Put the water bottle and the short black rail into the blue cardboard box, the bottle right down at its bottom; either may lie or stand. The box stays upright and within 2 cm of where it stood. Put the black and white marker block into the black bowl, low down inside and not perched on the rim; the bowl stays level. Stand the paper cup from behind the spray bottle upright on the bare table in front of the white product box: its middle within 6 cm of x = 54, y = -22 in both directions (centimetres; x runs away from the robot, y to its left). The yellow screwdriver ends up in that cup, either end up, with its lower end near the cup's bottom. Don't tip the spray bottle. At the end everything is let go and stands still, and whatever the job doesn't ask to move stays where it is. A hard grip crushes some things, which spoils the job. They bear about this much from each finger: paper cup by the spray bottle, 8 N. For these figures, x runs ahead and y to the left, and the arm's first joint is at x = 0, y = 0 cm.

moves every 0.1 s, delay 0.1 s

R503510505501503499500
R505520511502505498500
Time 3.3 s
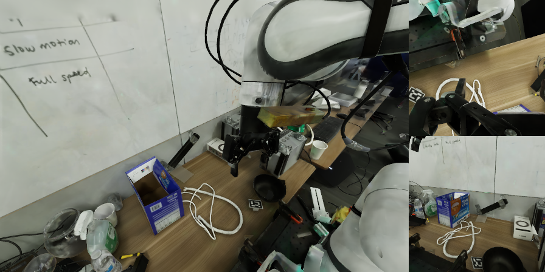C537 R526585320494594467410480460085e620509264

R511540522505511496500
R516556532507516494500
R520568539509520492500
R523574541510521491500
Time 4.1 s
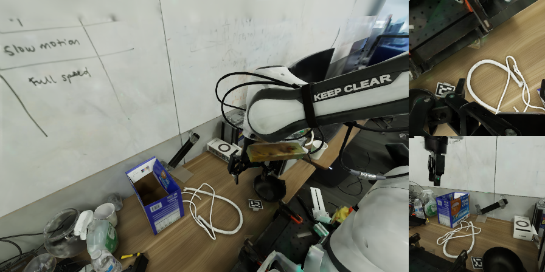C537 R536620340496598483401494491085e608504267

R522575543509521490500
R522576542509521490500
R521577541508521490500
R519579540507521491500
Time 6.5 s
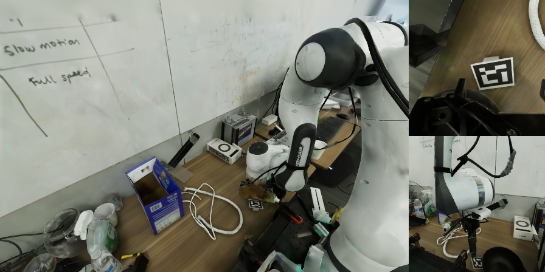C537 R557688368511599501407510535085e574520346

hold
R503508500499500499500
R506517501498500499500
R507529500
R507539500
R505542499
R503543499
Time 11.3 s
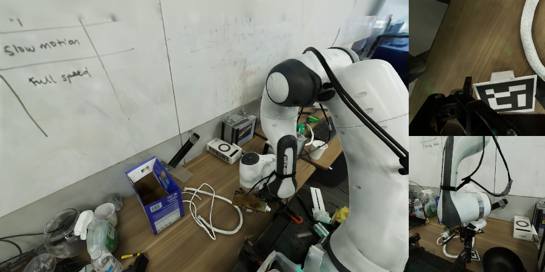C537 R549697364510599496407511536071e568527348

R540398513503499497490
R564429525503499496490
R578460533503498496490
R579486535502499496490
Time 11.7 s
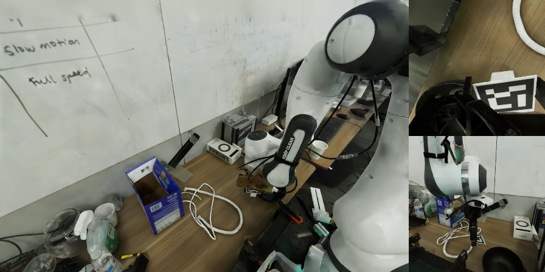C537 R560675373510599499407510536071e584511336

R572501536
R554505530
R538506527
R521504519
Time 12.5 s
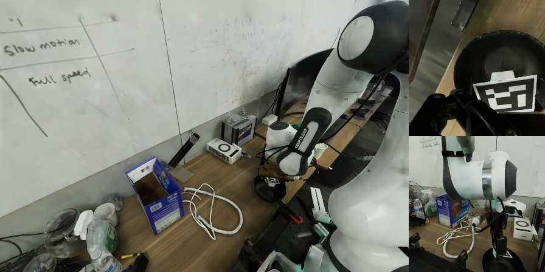C537 R580677383512599497408512537071e593512338

R503495506
R503496505
R503496503
R502497501
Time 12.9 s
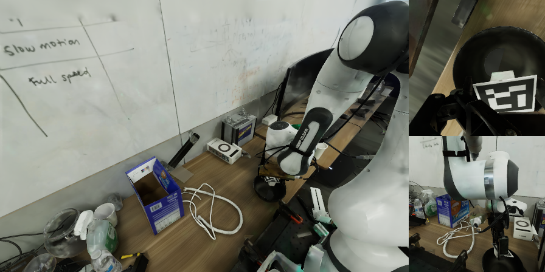C537 R581677385512599498407512535071e593512338

R500497500
R499497500
R499497500
R499497499
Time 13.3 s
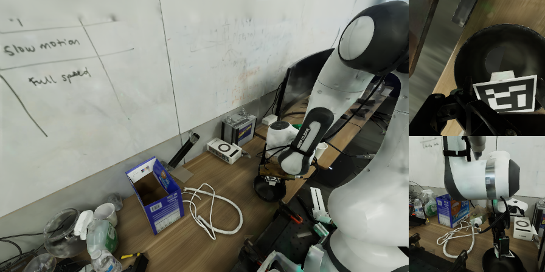C537 R581676385512599499407512536071e593512338

R499498499
R499499498
R500500497
R500500497
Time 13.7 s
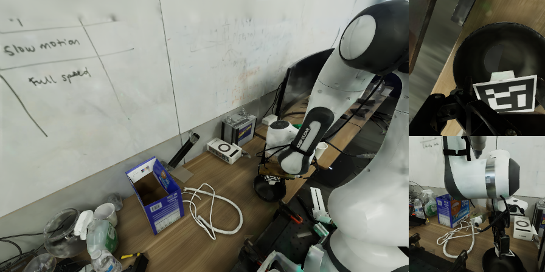C537 R581676385512599499407512536071e593511338

R501500497
R501500498
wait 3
R502510501
R503520502
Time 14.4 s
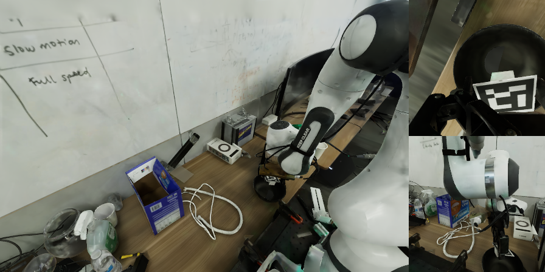C537 R581676384513599499407512536071e593512339

R504538504
R504554507
R501560509
R500562510
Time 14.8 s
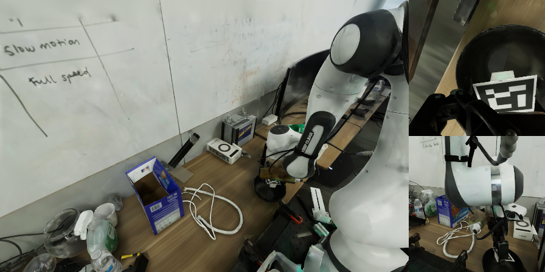C537 R583684384513599500408513536071e591517345

R499556510
R499550510
R499544509
R500539508
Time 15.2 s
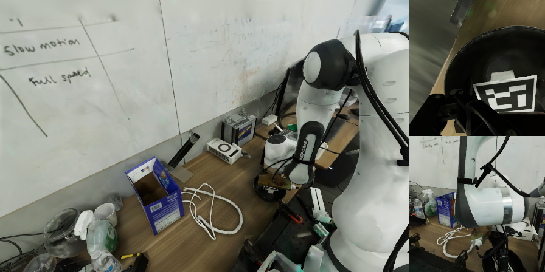C537 R583696385513599498408513537071e586527355

R500529507
R501521506
R501515505500498501514
R502511505500498501509
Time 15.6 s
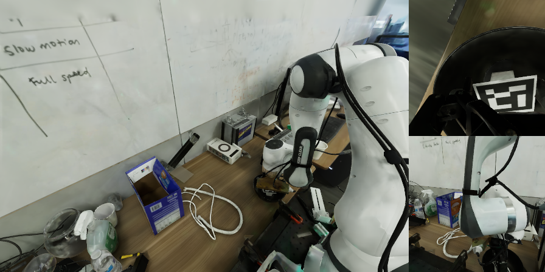C537 R582701385513599498408513536071e583532359

R502509504500499501509e489510505
R502509504e489510505
R502509503
R500507501
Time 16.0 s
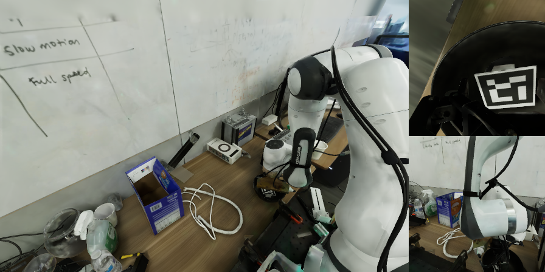C537 R583702386512599499408512536080e581534359

R500504501
hold
hold
hold
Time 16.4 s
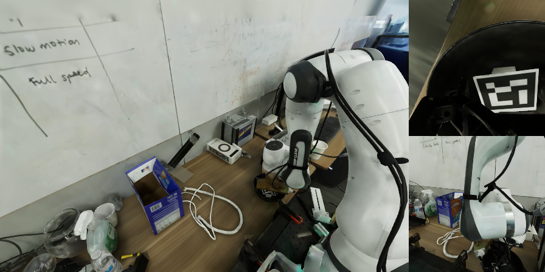C537 R583704386512599498407512535080e580535360

hold
R499498499
R499498499
R499498499
R500498499
R500498499
R500498499
R500498499
R500498499
R500498499
R500498499
R500498498
R500499498
hold
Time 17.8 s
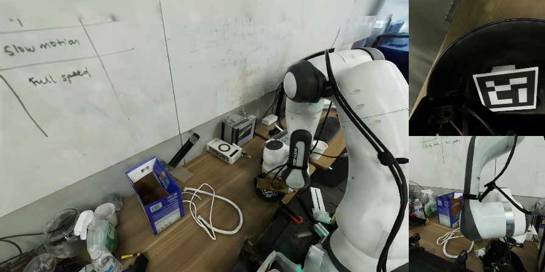C537 R583703386512599498407512535080e580535360

hold
hold
R500488501500499500500
R500476501500497500500
R500452502499495500500
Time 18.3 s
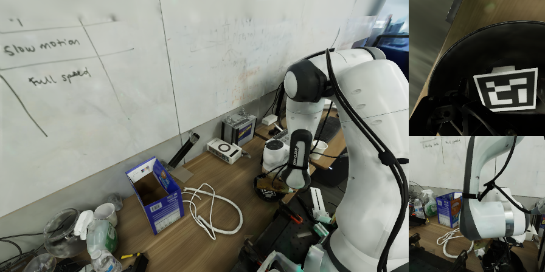C537 R582702387512599499407511535080e583531358

R501431501498493500500
R508414503497493501500
R516404502497492502500
R529403503497492504500
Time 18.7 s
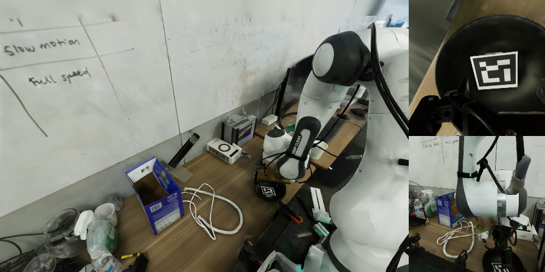C537 R581683390509600497405509530080e592518345

R537407502496492505500
R543413504497489506500
R545416508498486508500
R542431511503474510500
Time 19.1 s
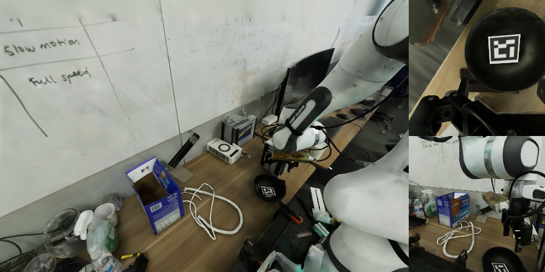C537 R591658392502600494403503523080e596504323

R539445514508464511500
R530470513512455511500
R524490511515450511500
R520506510516447511500
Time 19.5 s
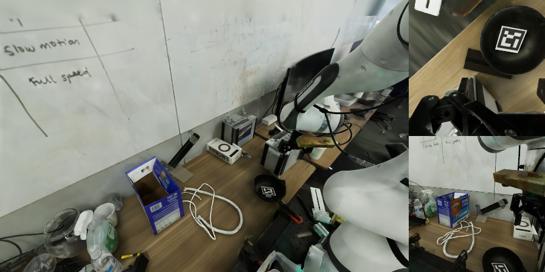C537 R601645395492600500401492490080e592500311

R517515512519445510500
R516521515521443510500e522507528
R515525517522441510500e525510535
R515528518522442510500e530513541
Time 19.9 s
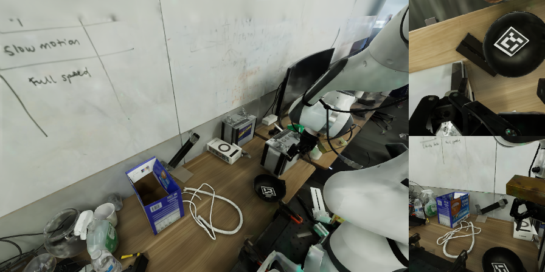C537 R604647395480598508415487449080e595500312

R513525519519451508500e528513539
R514527522520450509500e533516544
R514539523519453510500
R513552523517457511500e550533564
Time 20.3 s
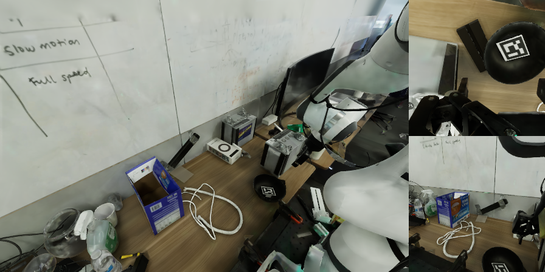C537 R608654396468594513451495413080e602504321

R512564523512469510500e553541569
R510572522507481508500
R506576521504490507500
R505576521503494505500
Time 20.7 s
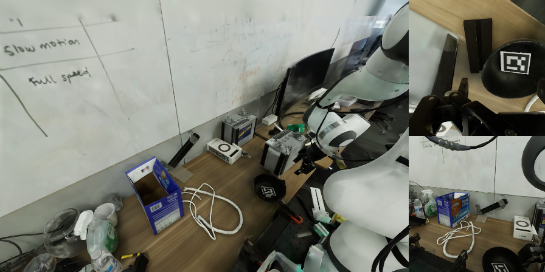C537 R610672397459590511471498404080e613513336

R505574521503496504500
R505573521503498503500
R504562521503499503500
R503552520503500503500e541551525
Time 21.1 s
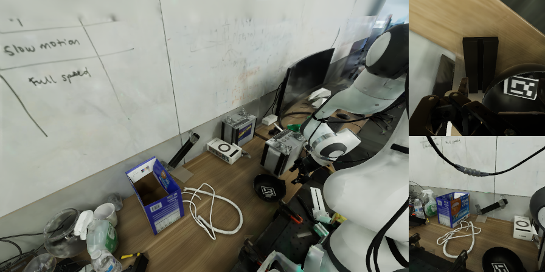C537 R611688398456589510474498403080e621524347

R503535519503500502500e532537515
R502521518503500502500
R503511516
R502506515
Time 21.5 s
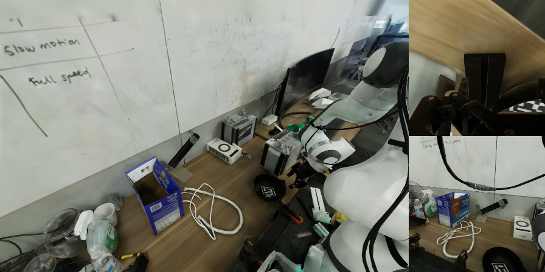C537 R611696399455589511473498404080e627532351

R501504513
R501505512
R501505509
R502506506
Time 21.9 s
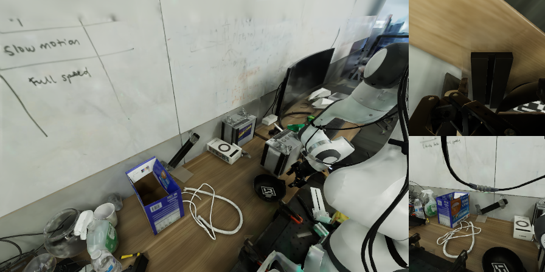C537 R611696402455588512475500403080e628533351

R501505502
R500503501
hold
hold
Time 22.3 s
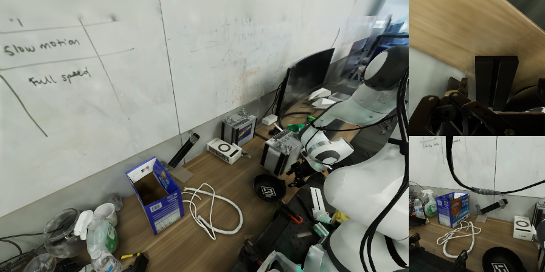C537 R611697403454588512474500403080e630535352

R500497500
R500497499
R500497499
R500498499
R500498499
R500498499
R500498499
R499506500
R497514501
R495521502499501499500
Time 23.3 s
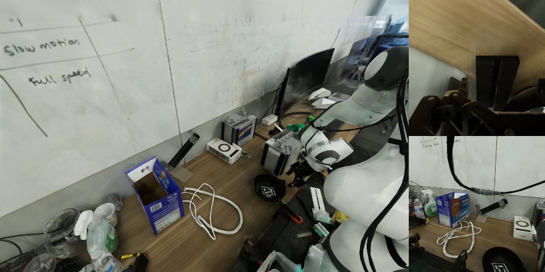C537 R611698403455588512474500403080e630536352

R492528503e518528508
R491529505e521531507
R491529505
R495524505
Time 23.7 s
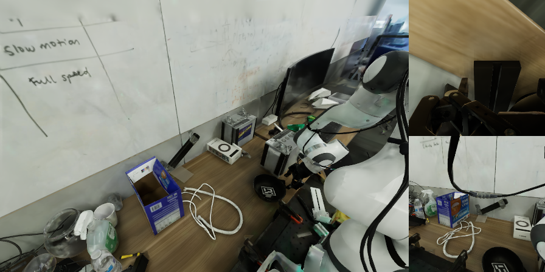C537 R609704403456589511474499403080e633540354

R497520505
R499515505e517519499
R499510504e515515498
R499508503
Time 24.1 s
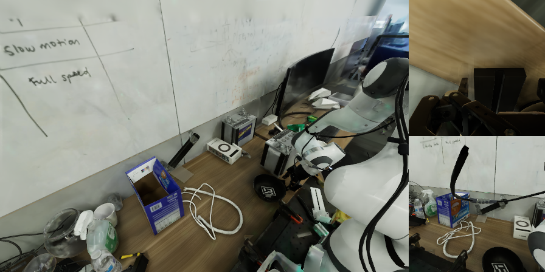C537 R608706404456589511474499403080e635544354

R499507502
R499506502
R498506502
R499506502501501501460
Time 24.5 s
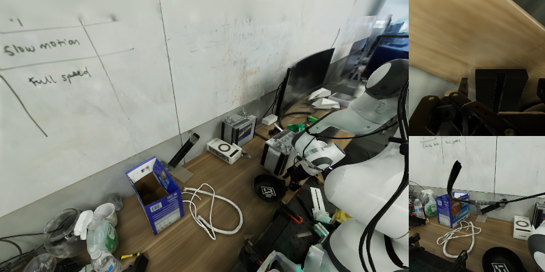C537 R608707404456589512474499404079e637545354

R499505501500500501460
R500503500500500501460
R501501500500500501460
R500500500500500500460
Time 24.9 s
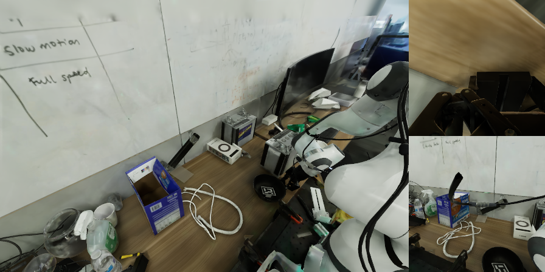C537 R608708404455589512473499404061e638546354

R500500500500500500460
R500500499500500500460
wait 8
R504498499500505501490
R508495499501510501490
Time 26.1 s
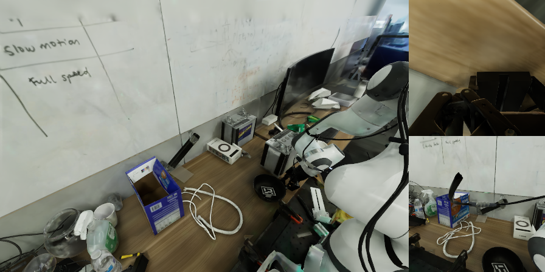C537 R608708404455588512472499404061e639547353

R519494495500510500490
R528493489500507498490
R535492484499504497490e516490480
R538490481499502495490e512486480
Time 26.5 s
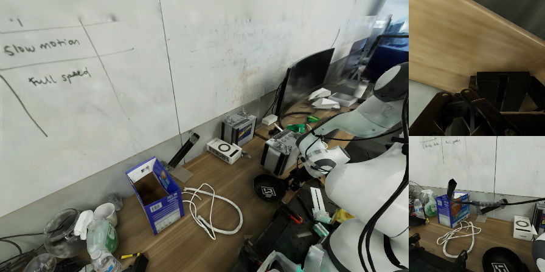C537 R615708403457589516463499407061e642547350

R539486479497501493490
R540481478496500490490
R541468478493497482490
R542455479490495475490
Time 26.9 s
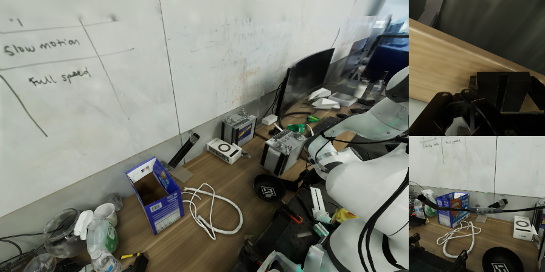C537 R630706397465593514463500407061e639541348

R538441481489493470490
R533431484489493469490
R521415487491495474490
R512405486494497480490
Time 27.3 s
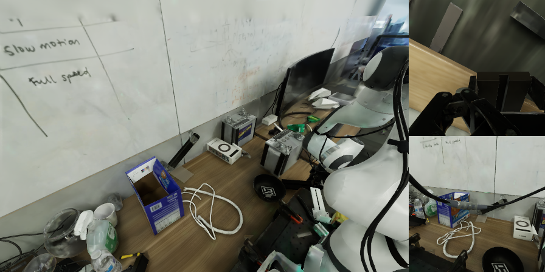C537 R642695394490599503470500405061e623529349

R492401485495503488490
R475400482496509494490
R448414481495517498490
R448439482497515500490
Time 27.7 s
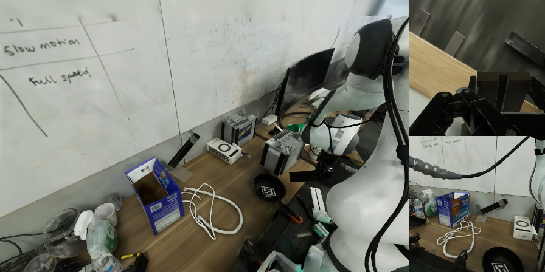C537 R641669394503600497466499406061e603513339

R430451482496519501490
R420461482495524500490
R409463484494529500490
R400462488494531500490
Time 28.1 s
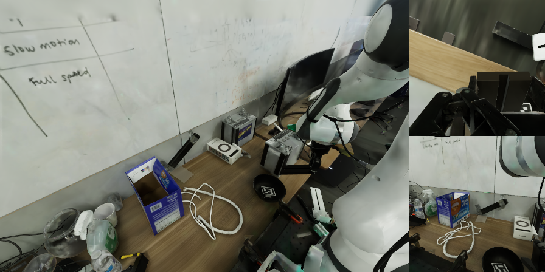C537 R620659390503600491447494415061e596505324

R397461490494532500490
R399462493493532499490
R402463496493532499490
R404464502493532498490
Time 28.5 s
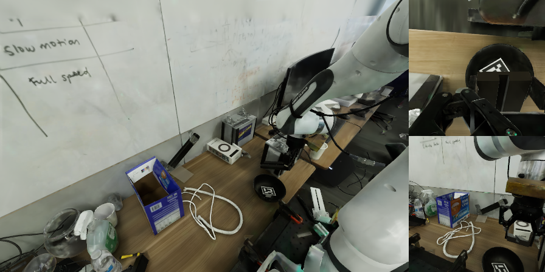C537 R590650388500599483424489436061e593501316

R404465507492533499490
R404467511492533499490
R404469515491532499490
R404472517491532499490
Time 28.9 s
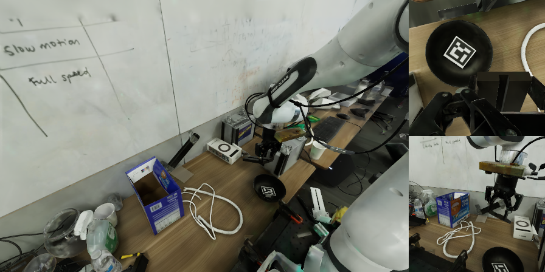C537 R561640390495597477408486464061e588501315

R404475519490532498490
R403477520490532498490
R402477521489532498490
R401477521489532498490
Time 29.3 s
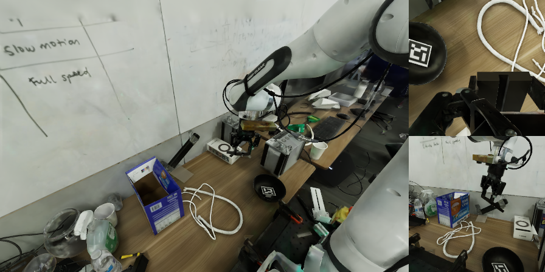C537 R532633394487595473401486495061e581504320

R401477521489532498490
R400476520489531498490
R399476518489531498490
R398475512489531498490e462524522
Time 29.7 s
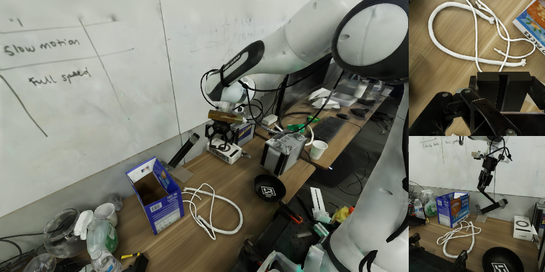C537 R504627399479593470405487527061e572509327

R398474506489531498490e461524517
R399474495490530498490
R401473486490529498490
R406473472490527498490
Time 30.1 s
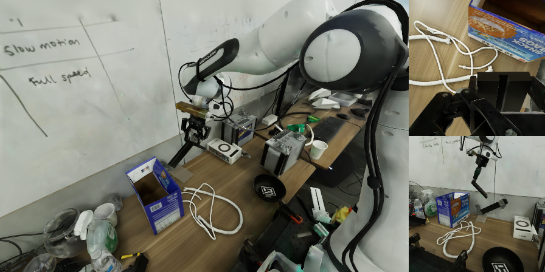C537 R470620397470590470419492558061e562515330

R410473462491526498490
R413475454493523498490
R414478449494522499490
R421486450495516500490
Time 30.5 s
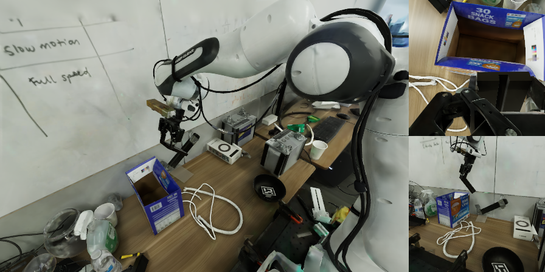C537 R448614385466589470431498573061e555517328

R429494453496512500490
R445499466497507500490
R457501476498505500490
R473500489499504500490
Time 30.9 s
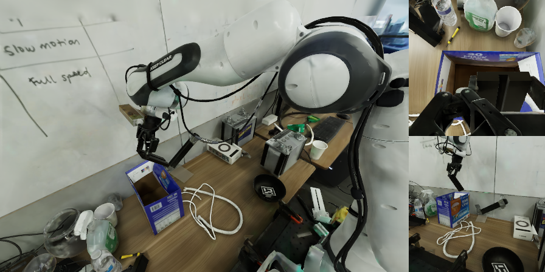C537 R430614371464588470437500577061e549520325

R484497497500503500490
R491495500
R494493500
R495493499
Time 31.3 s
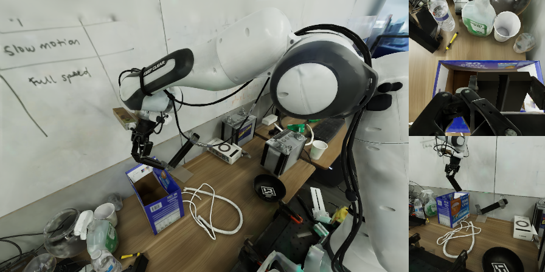C537 R428615371464588471437500578061e547521325

R495493499
R496494498
R497496498
R499499498
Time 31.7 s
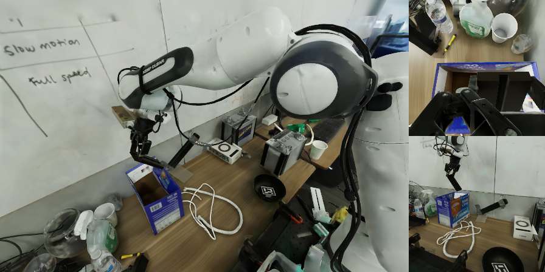C537 R427613370463588471439500579061e547521325

hold
hold
hold
hold
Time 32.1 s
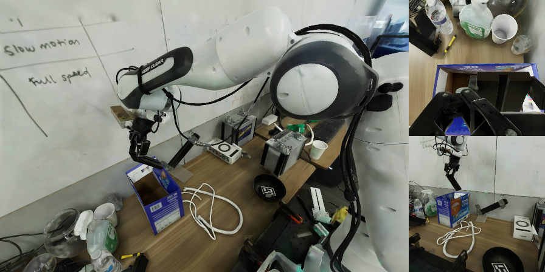C537 R427613370463588471439500579061e546522325

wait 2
R497512497
R493524495
R486544490
R480560486500501501490
R479570486
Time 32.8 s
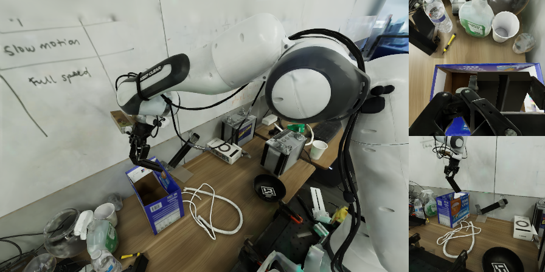C537 R424625368464589472439500579061e542526326

R481573486
R487570492
R492566497498500503490
R496561501498499503490
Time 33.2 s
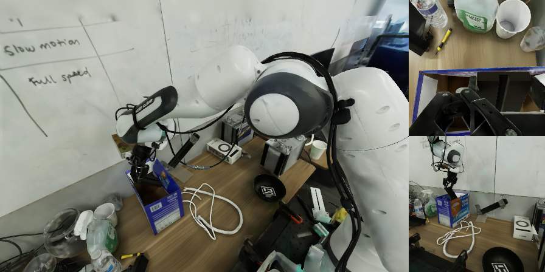C537 R422647365465590473440501580061e536535328

R497559504499499503490
R496553504499499504490
R494548504499499504490
R493544502498499504490
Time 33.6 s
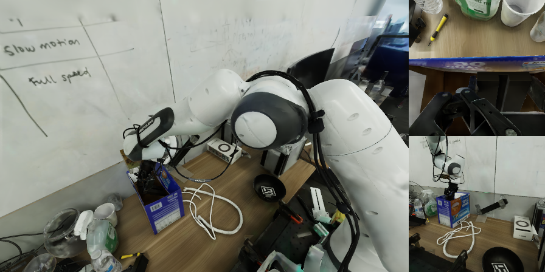C537 R423663366466590473440501580061e532542330

R492542502498499504490
R490535501498499505490
R489529500498499505490
R487522498498500504490
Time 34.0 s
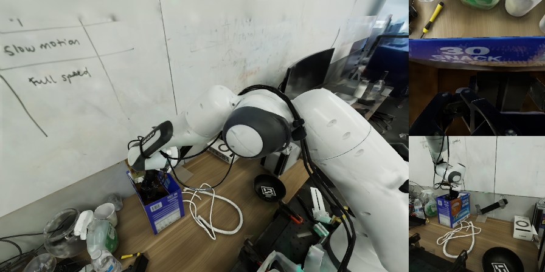C537 R423675366466590473440501580061e529550332

R486516497499500504490
R487509498499500504490
R489504498499500504490
R491501499499500504490
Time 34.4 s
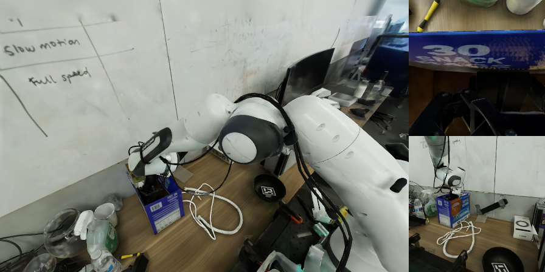C537 R421679365465590472440501580061e528554333

R493499500499500503490
R494499499499500503490
R495499499499499503490
R496500499499499503514
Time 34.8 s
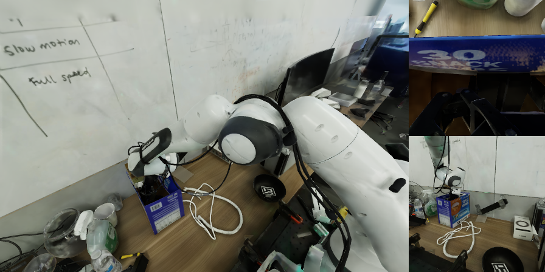C537 R420679365464589472440501580061e527554333

R497501499499499502511
R498501500499500501511
R499500500500500501506
hold
